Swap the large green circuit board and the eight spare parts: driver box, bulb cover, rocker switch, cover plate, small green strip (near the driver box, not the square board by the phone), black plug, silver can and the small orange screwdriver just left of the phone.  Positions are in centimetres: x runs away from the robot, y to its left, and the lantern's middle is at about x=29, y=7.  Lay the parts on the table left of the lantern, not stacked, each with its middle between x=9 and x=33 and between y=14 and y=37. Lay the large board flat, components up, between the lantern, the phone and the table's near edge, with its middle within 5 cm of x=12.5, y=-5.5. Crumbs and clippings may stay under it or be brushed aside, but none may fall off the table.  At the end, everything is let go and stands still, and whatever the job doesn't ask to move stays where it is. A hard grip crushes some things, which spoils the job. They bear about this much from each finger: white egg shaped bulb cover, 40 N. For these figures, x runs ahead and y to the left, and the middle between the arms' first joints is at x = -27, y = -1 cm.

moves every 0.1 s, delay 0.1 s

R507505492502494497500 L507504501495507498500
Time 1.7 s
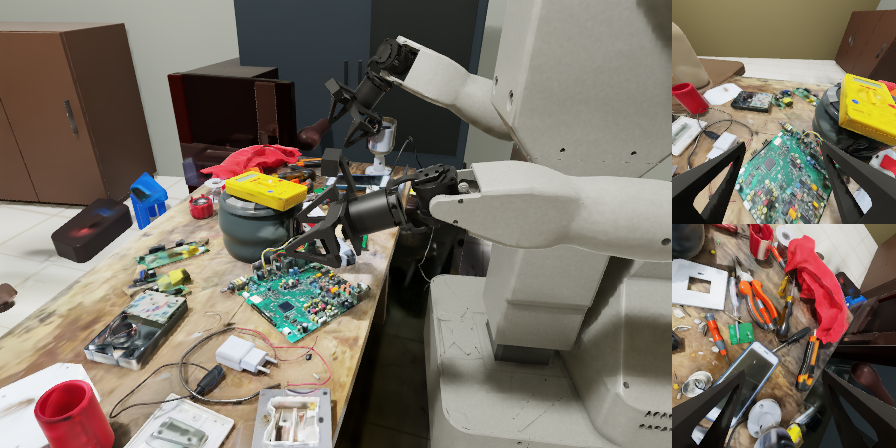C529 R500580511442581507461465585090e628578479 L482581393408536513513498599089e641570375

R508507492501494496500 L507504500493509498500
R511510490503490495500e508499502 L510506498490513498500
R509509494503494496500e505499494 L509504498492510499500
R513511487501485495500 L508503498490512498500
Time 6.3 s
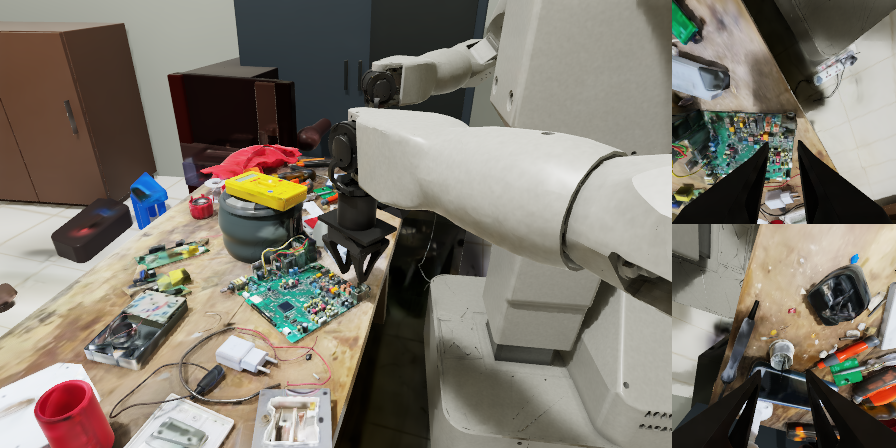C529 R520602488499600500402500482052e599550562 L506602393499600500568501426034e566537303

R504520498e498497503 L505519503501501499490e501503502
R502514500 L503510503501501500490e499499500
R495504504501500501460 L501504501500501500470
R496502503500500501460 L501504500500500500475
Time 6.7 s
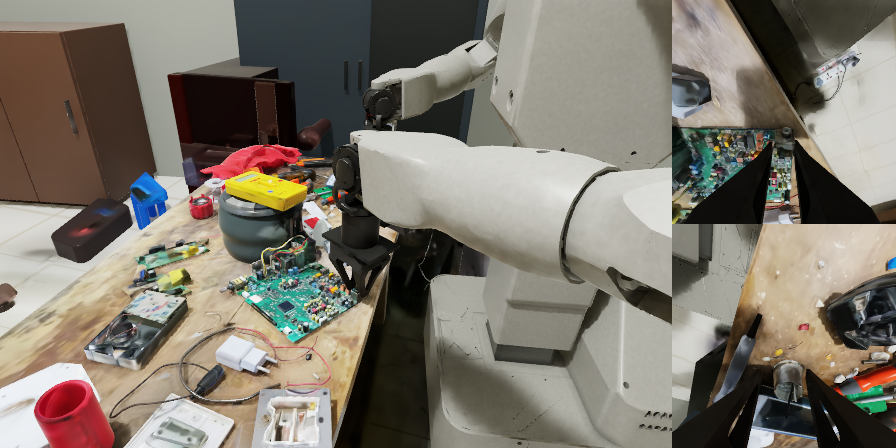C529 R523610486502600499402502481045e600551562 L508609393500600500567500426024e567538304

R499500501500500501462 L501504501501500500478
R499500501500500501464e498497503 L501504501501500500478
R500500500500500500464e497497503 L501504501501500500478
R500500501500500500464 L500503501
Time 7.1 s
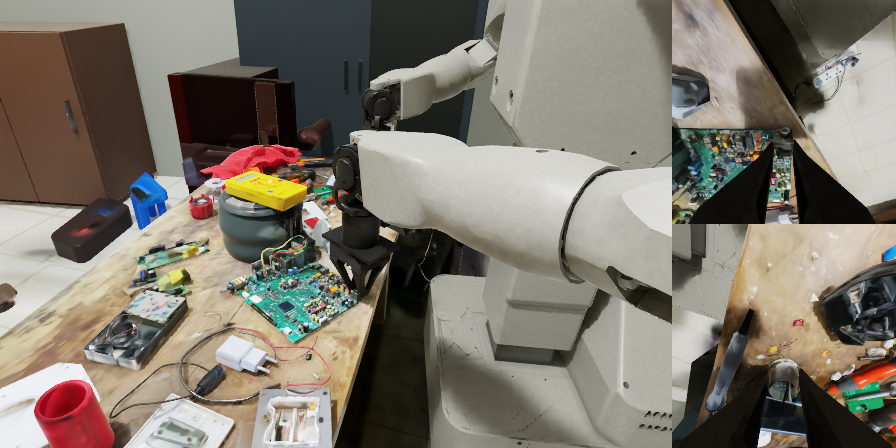C529 R522610487500600499402500481036e599551562 L508609393500600500567500426022e567538304

L500503501
L500503501
L500503501
L500503501
R500491495 L501499498
R500483490 L503495495
R497473474 L504491493
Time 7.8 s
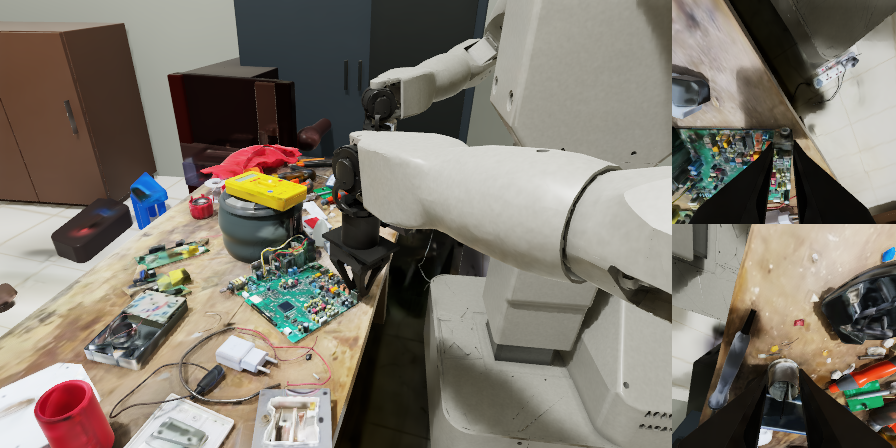C529 R522609486501600499402501481036e598550562 L508609393500600501567500426022e567537303

R493469462 L505489492
R490471441497494501490 L506480486
R487474432496489501490e449512466 L507475478500499500490
R483480428495485500490e444509462 L506470460499496501490
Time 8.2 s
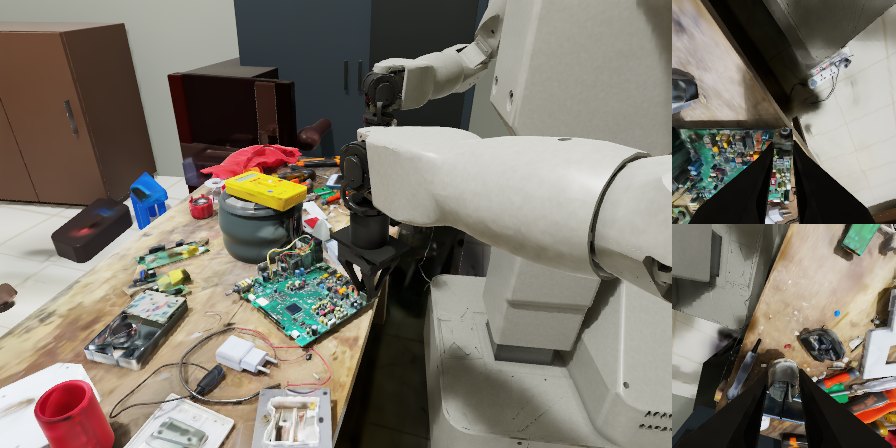C529 R522599471502600499403502477036e588553555 L512605388502600500567499425022e569531298

R479482429495482500490e443507458 L503473454499495502490
R482487454496488501490 L506480460499496501490e511450472
R482490452496486500490 L506485459499496500490e511449475
R491498472498490499490e469492487 L504490466499496500490
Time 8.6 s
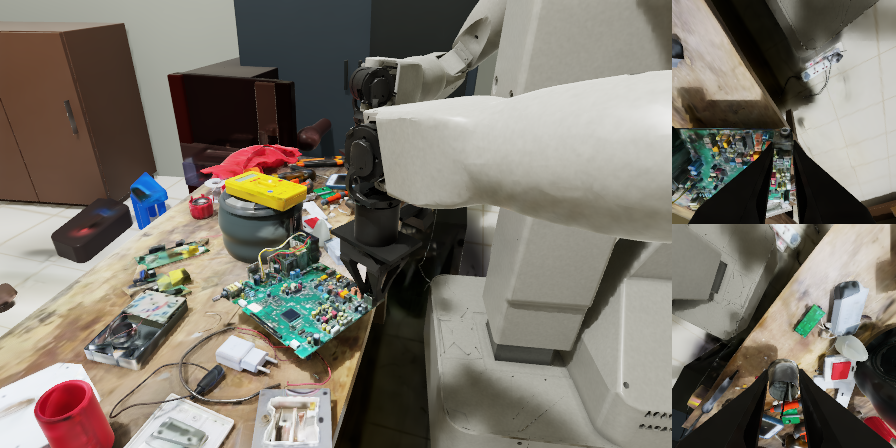C529 R515594448503600493409500459036e570556542 L512596374500600501571500429022e572515288

R487500459498486499490e458489478 L502492464499495501490
R487493470498490500490 L503494470500496501490
R474493460498486502490 L503494463499496500490
R486496470499489501490e467487482 L500494466499497501490
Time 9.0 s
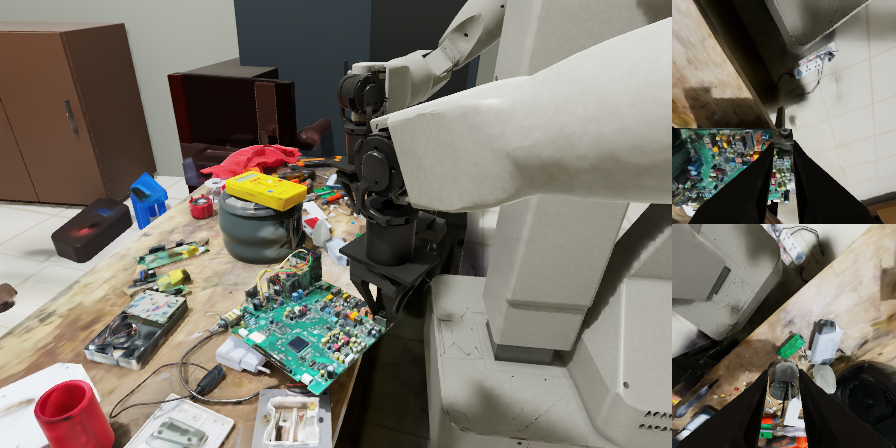C529 R512594436506599492417501445036e558554535 L515594361501600501575500434022e575498282

R484501459500485500490e457482471 L501495462499496500490
R488496470500488500490 L500496467499497501490
R470496461500486503490 L502497460499497500490
R483497471500489502490e469482477 L501498468
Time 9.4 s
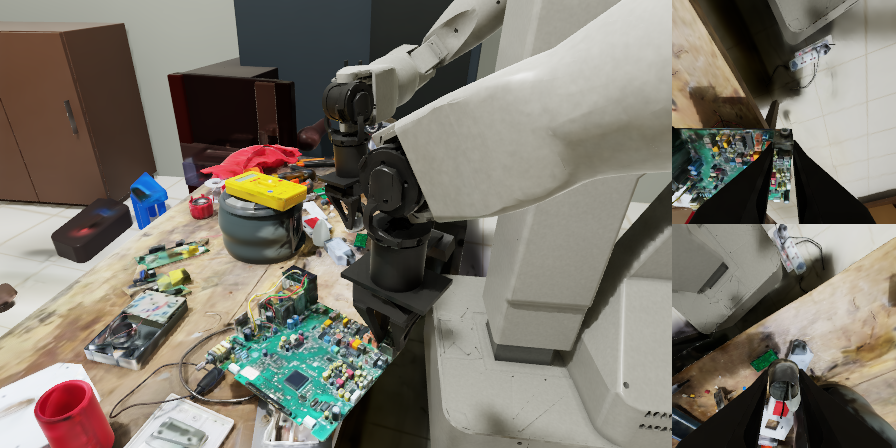C529 R507595423509599493428501431036e546549525 L515593347500600501578500438022e577482278

R479504459501485501490e463478465 L502498459498498500490
R485498471501488501490 L499498469
R466500463501486505490e470481460 L501497463
R463504451502481505490e467477447 L500498458
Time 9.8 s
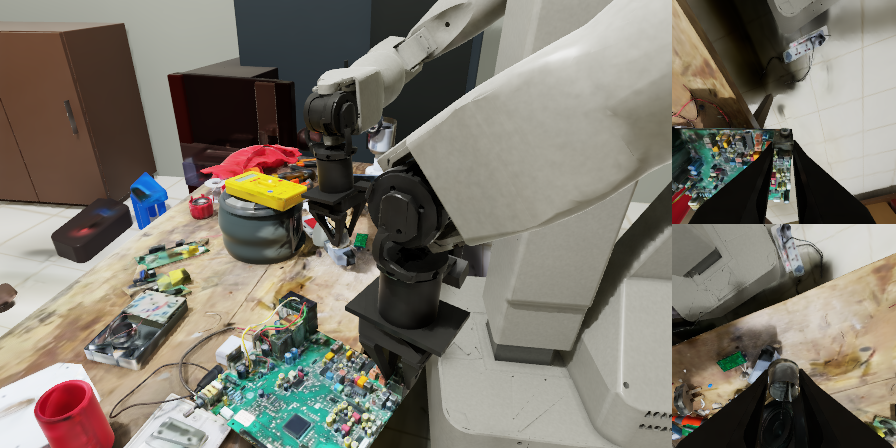C529 R500596412509600495440501420036e536544514 L516593334500600500579500439022e578470278

R453512450503482506490 L501498462
R451512450502483506490e477481436 L498497468
R458519464502490505490e486487449 L498497486
R466524478502496503490e494494460 L498498499e496493501
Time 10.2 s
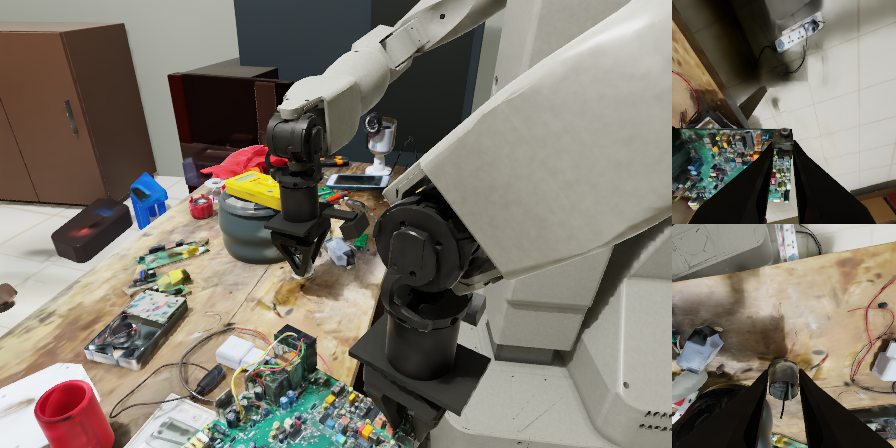C529 R484601395502600499459500409036e527538496 L516593320500600499580499440022e579461278

R480521491 L499499503
R491520501 L499499502
R498513503 L505501500
R500507501
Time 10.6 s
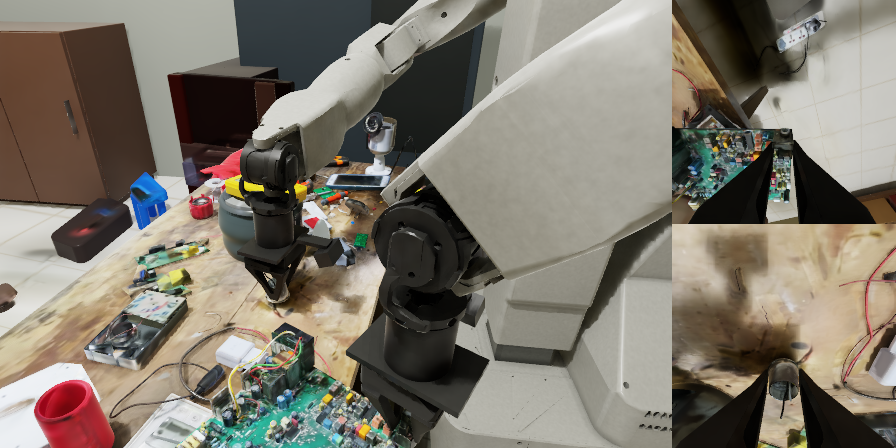C529 R476609392501600500460500408036e526536486 L516593320500600499580499439022e578460279

R501502500500499500516 L497498502
R501500499500499500516 L497498501
R501500499500499500515
hold
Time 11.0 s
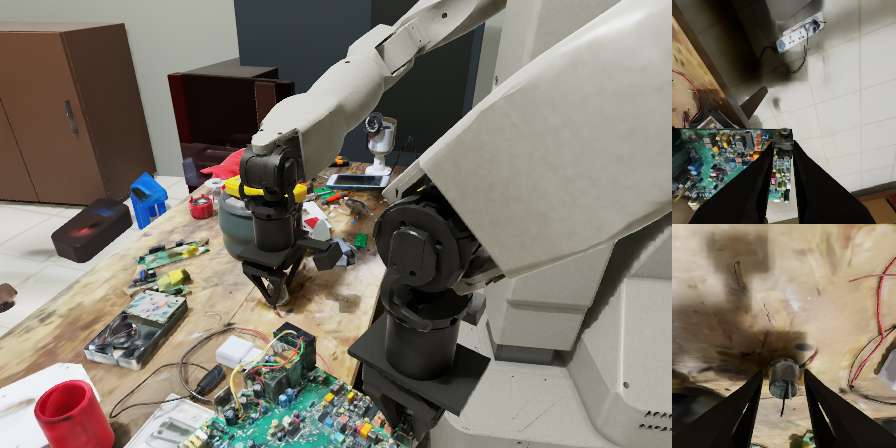C529 R476610393501600500460501408049e526537487 L516593320500600499579500439022e578459279

hold
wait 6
R504488498
R509476496
R519467503
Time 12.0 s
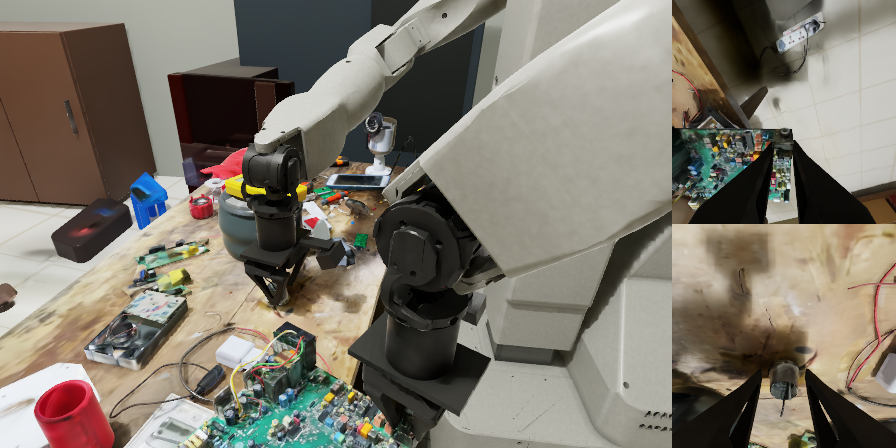C529 R478608392501600501461501408051e526537488 L516593320500600499579500439022e578459279

R523462511499502500500
R530470531499506500500
R534481549500509500500
R535490562501510500508e508496570
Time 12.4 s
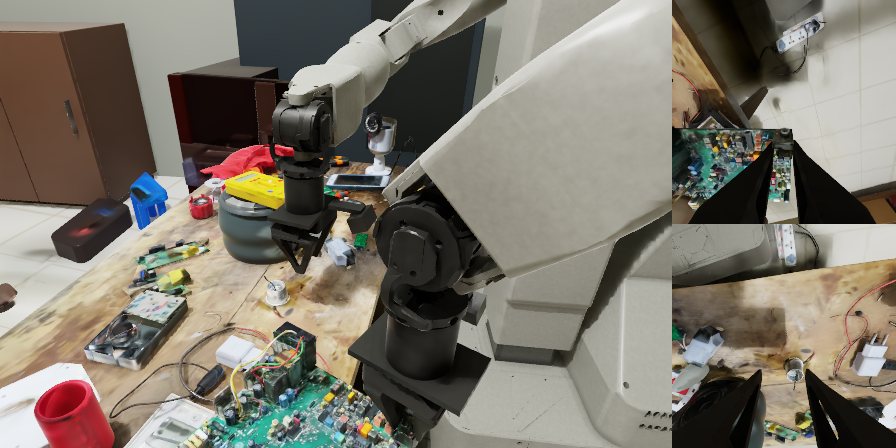C529 R489594396500600499458499409051e526535498 L516593320500600499579500439022e578459279

R536497568501511500508e513494573
R533499572501512500505e518493574
R529498575500513500500e525493576
R525500581500513500500e532492579
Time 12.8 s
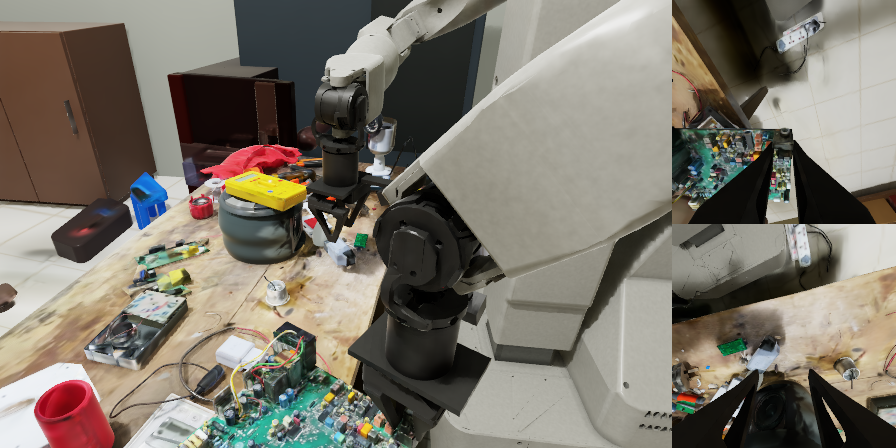C529 R502593416500600500448500415058e530535520 L516593320500600499579500439022e578459279

R525503587500513499500e539491582
R522507593500513499500e546488583
R521510598501513499500e553486584
R517513595501511499500e555486578
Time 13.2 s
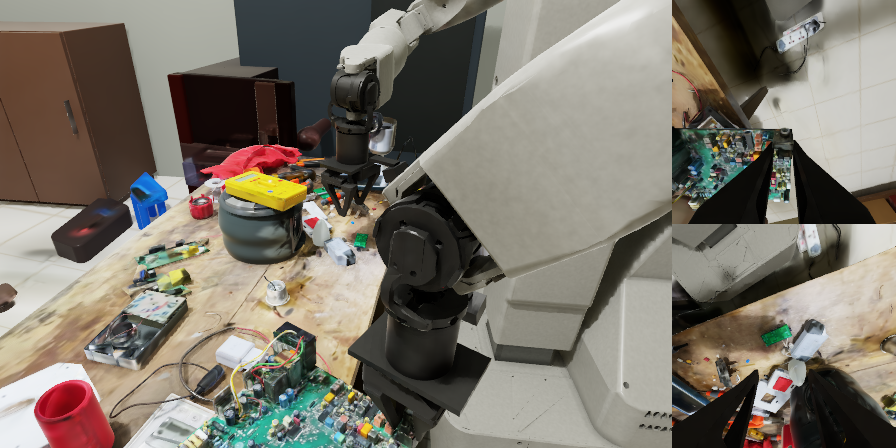C529 R507593437500600499439499421058e539532541 L516593320500600499579500439022e578459279

R514516592501509499500e556485571
R510519576501506499500e547489556
R507519559500504499500e538492540
R504514536501503499500e524496523
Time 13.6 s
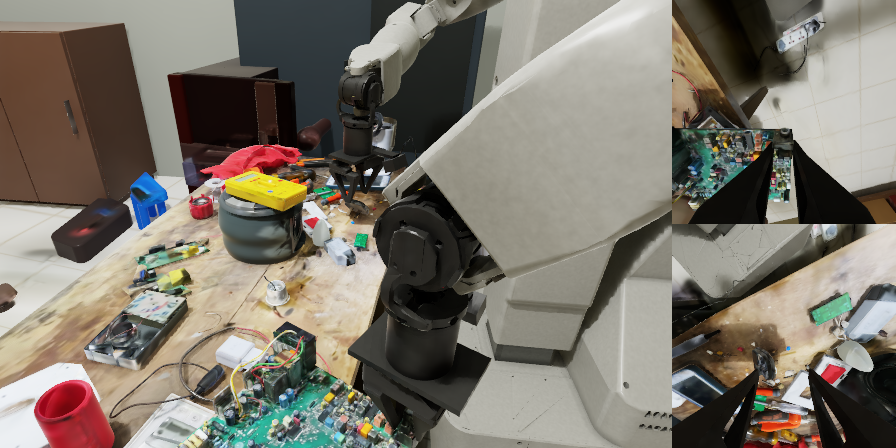C529 R510598460500600500434500425058e551529557 L516593320500600499579500439022e578459279

R503506514
R501499496
R499497495
R499498499
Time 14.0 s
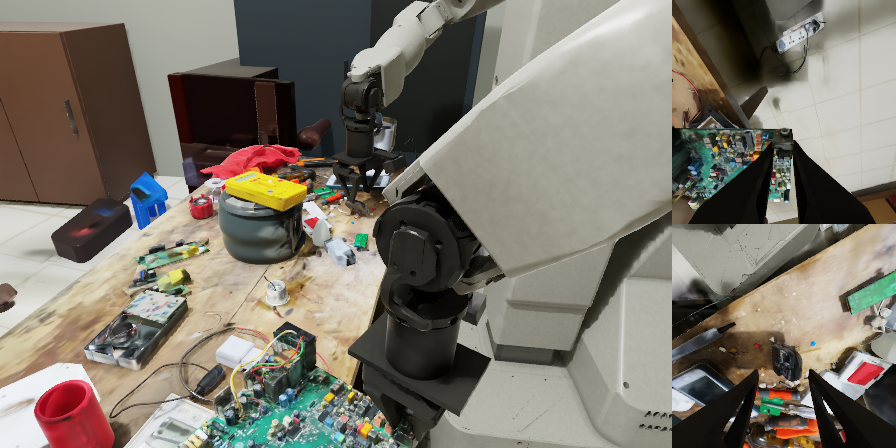C529 R512601466502600501433502426058e557529562 L516593320500600499579500439022e578459279

R498499500
hold
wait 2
R499507502500499500500
R498514504500497501500
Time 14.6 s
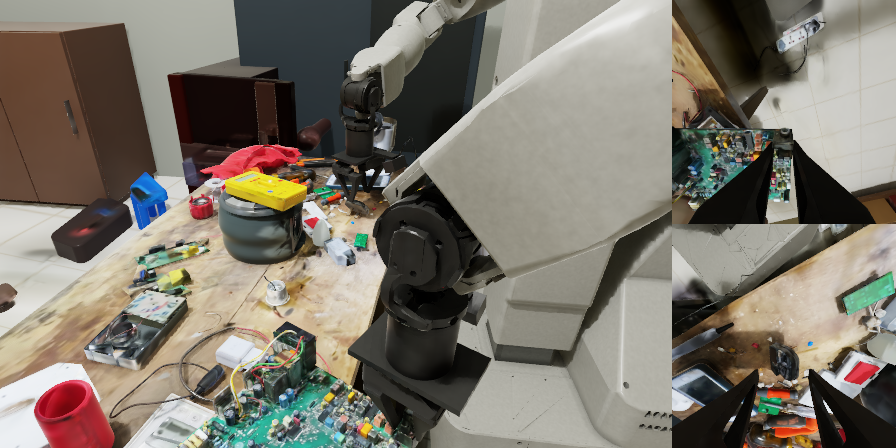C529 R511601466501600500433501426058e557529562 L516593320500600499579500439022e578459279

R498520504
R502524503500498499500
R504521501
R503516501e508512496
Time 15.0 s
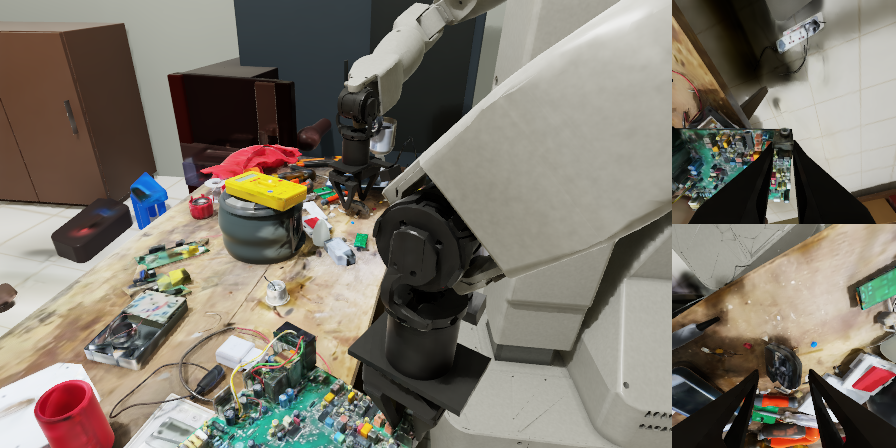C529 R509607467500600500434500425058e558530562 L516593320500600499579500439022e578459279

R501509499500500500494e507511496
R504506498500500499494
R505504499500500499489
R502502500500500499489
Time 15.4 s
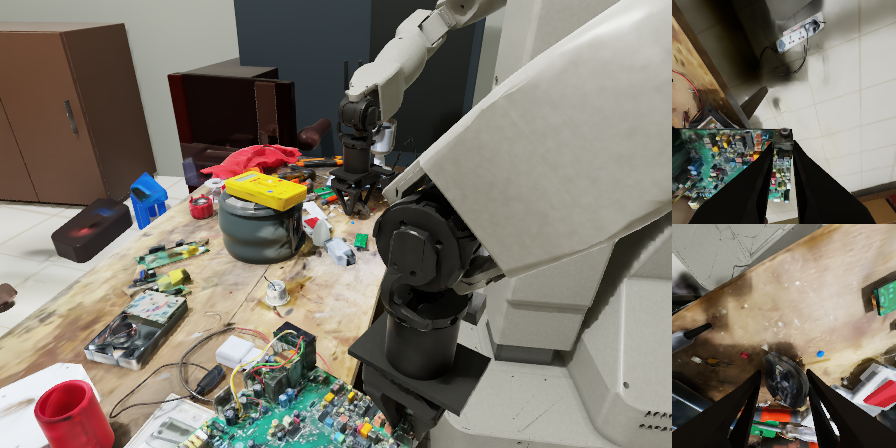C529 R510611467500600500434500425051e560533561 L516593320500600499579500439022e578459279

R501501500500500500489
R500501500501500500489
R501501500500500500489
R500500499500499500489
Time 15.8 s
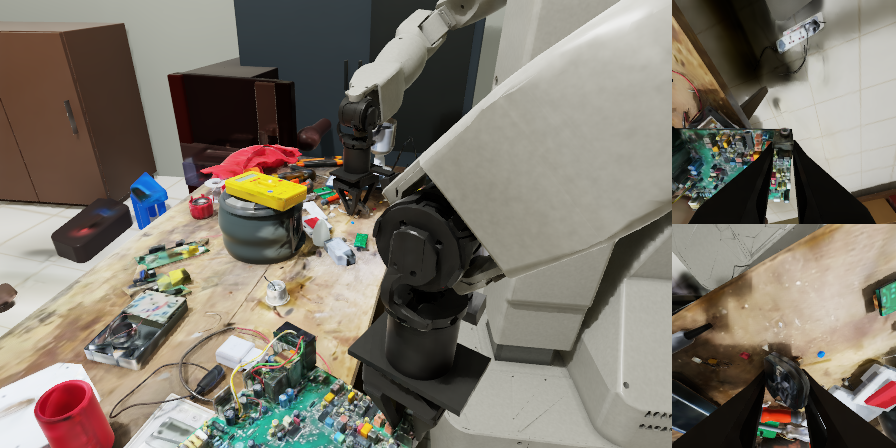C529 R510611467500600500434500425040e560533561 L516593320500600499579500439022e578459279

R501500500500500500494
R500500500500500500494
R500492494500500500494
R499482488500500500505
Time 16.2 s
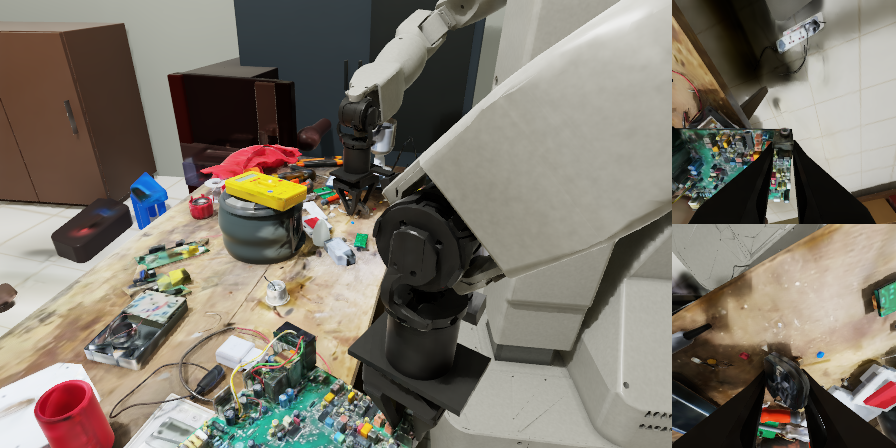C529 R510611467500600500434500424040e559533560 L516593320500600499579500439022e578459279

R496477465500499500500
R493476445499498501500
R490481425498495501500
R491486418498492501500
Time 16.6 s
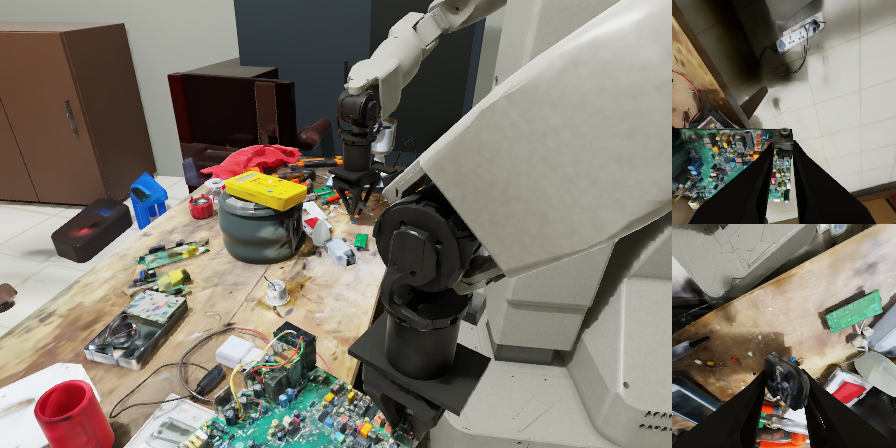C529 R510604454501600501436502424040e552535552 L516593320500600499579500439022e578459279

R489492417499491501500e460513431
R488493411499490501500e460510423
R487494404500489500500e461507414
R486494396500488500500e462504405
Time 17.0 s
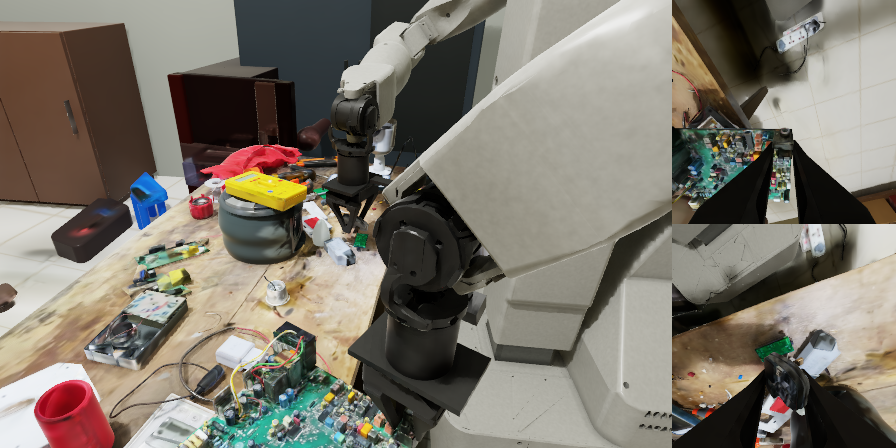C529 R506602431501600500442501419040e540539533 L516593320500600499579500439022e578459279

R485497390499488501500e466503397
R485499385499488501500e471501390
R487510393500490500500e481503395
R489519401500492500500e490505400
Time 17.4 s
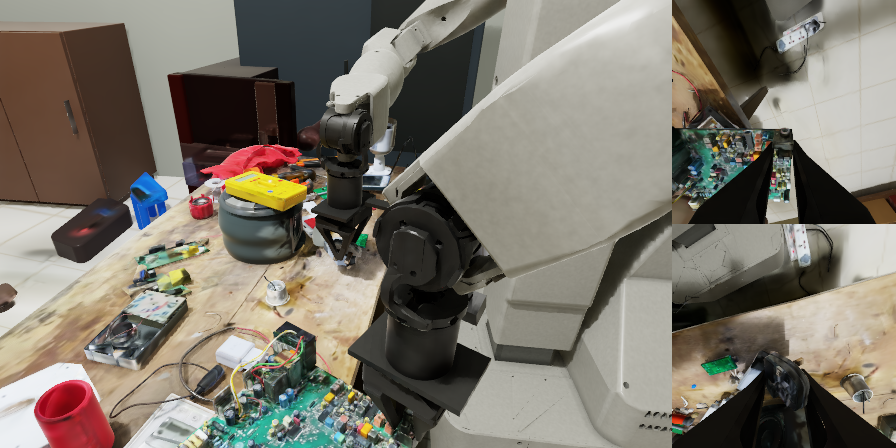C529 R502603409501600500449501414040e533541512 L516593320500600499579500439022e578459279

R493524420500494500500e497507418
R496526439499496500500e503509436
R500520460e506508458
R505510481e505506480
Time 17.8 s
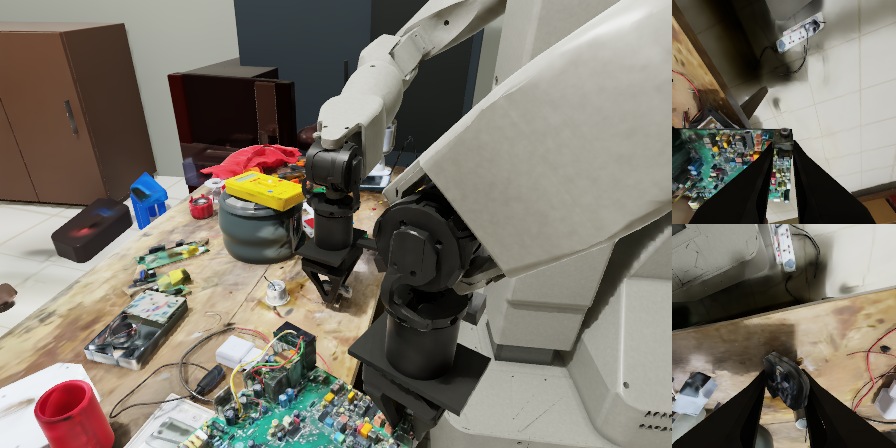C529 R498609388500600500454500411040e530542492 L516593320500600499579500439022e578459279

R504502497500500499516
R497501505501501500516
R497501504501501500511
R498500502
